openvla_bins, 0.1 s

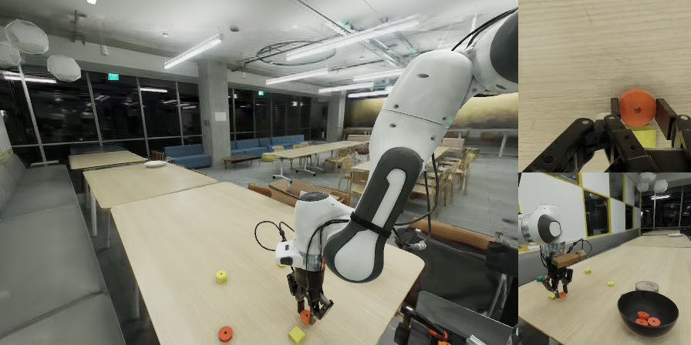R 130 387 569, 1 97 25, 59 20 -78, 36. Camera 547, -1 -97 -24

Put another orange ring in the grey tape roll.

135 115 146 129 147 133 1
